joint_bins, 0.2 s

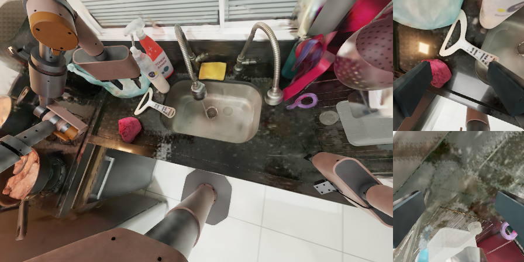R joints 136 -39 -117 -120 65 114 -96, 360 -419 257, 27 -1 -96, 61 77 17, 78. L joints -145 -91 138 -89 -36 133 -73, 520 248 353, 2 20 -98, 29 -94 -19, 63. Camera 303 -149 752, 21 25 -95, 22 -96 -20

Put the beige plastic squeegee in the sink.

128 128 128 128 128 128 128 255 142 120 129 134 156 123 93 201
